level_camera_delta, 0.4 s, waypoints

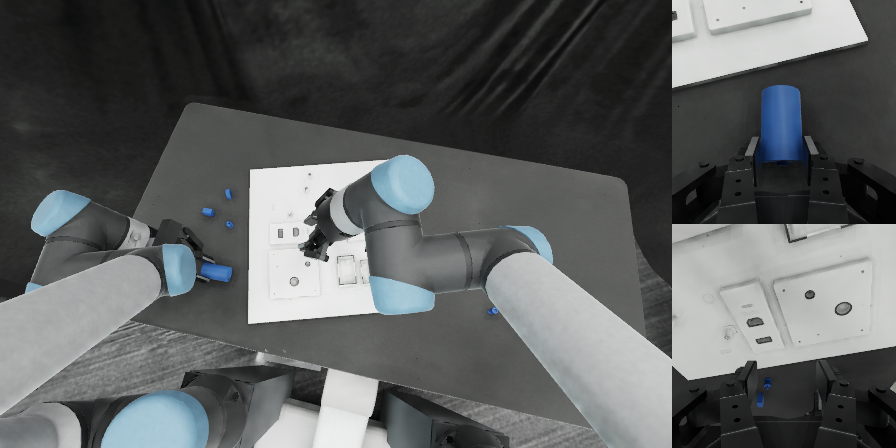R -54 619 229, -50 86 9, -17 0 -98, 46. L -292 724 185, 49 87 -9, -17 -1 -99, 31. Camera 758, 0 93 37, 100 0 0

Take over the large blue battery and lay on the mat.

R500500500500500500499 L500505501500500500469
